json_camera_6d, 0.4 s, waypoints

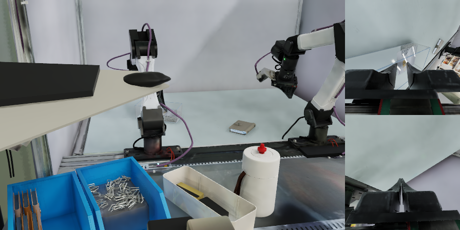R 496 -84 1419, -2 73 68, 20 -66 72, 0. L -44 -21 1498, 64 67 37, 77 -51 -39, 26. Camera 534, 0 -94 -35
{"right": {"position": [0.496, -0.084, 1.419], "rotation": [-0.980, -0.146, 0.135, 0.198, -0.664, 0.721], "gripper": 0.000}, "left": {"position": [-0.044, -0.021, 1.498], "rotation": [0.076, -0.538, 0.840, 0.767, -0.506, -0.394], "gripper": 0.026}}

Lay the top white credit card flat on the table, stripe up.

{"right": {"position": [0.497, -0.085, 1.420], "rotation": [-0.980, -0.145, 0.139, 0.200, -0.664, 0.720], "gripper": 0.000}, "left": {"position": [-0.048, -0.024, 1.499], "rotation": [0.071, -0.533, 0.843, 0.769, -0.509, -0.386], "gripper": 0.010}}
